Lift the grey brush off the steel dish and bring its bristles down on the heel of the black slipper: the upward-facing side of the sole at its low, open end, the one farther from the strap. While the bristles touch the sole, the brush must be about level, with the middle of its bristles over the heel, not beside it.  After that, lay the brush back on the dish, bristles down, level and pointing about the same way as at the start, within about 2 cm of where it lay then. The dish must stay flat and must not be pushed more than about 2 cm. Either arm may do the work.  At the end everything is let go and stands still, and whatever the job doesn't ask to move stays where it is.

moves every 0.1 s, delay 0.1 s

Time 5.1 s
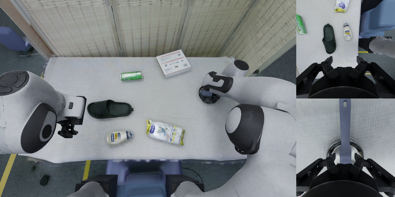C568 R610719353500600500484500401068e578583268 L431649291499600498500498400085e432562174

hold
R499500500500499500460
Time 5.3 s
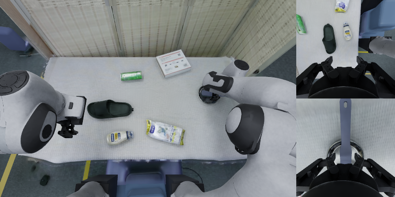C568 R610719354500600500484500401068e578583268 L431649291499600498500498400085e432562174

R499500500500499500460
R500500500500500500460
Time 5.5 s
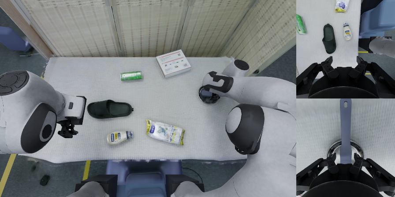C568 R610719354500600500485500401056e578583268 L431649291499600498500498400085e432562174

R500500500500500500460
R500500500500500500460
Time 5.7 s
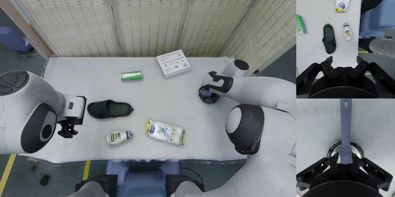C568 R610719354500600500485500401038e578583268 L431649291499600498500498400085e432562174

R500500500500500500461
R500500500500500500466
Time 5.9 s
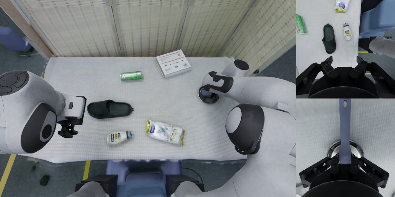C568 R610719354500600500485500401032e578583268 L431649291499600498500498400085e432562174

R500500500500500500468
R500500500500500500468
